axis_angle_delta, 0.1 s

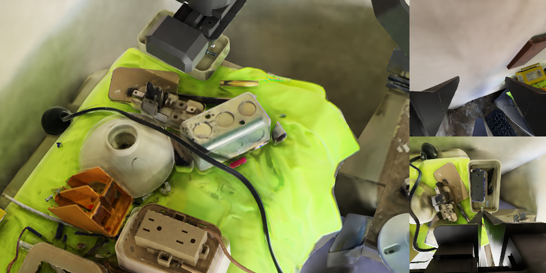R 467 -358 62, 8 1 -100, 27 -96 1, 1. L 347 405 292, 78 2 -62, 1 -100 -2, 86. Camera 9 51 806, 40 -35 -84, -68 -74 -2

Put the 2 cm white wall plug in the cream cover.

right position: 0.7 -0.6 -0.2; rotation: 0.10 -0.12 0.99 4.9; gripper: 0.0
left position: 0.0 0.0 0.0; rotation: -0.33 -0.85 0.40 0.1
